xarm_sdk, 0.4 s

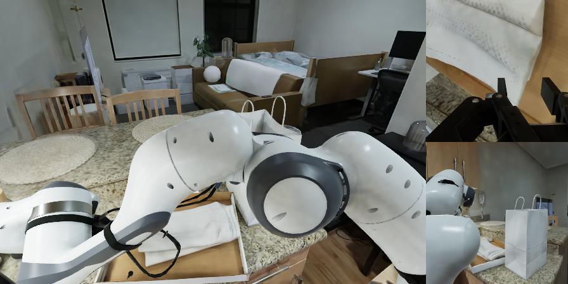R 519 419 95, 25 -65 -71, 29 75 -59, 42. Camera 18 434 649, 76 -43 -49, -49 -87 0
arm.set_servo_cartesian([518.5, 419.2, 94.6, -140.4, 22.1, 176.5])
arm.set_gripper_position(393)

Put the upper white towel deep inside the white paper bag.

arm.set_servo_cartesian([524.8, 399.8, 71.3, -141.2, 22.0, 176.6])
arm.set_gripper_position(394)
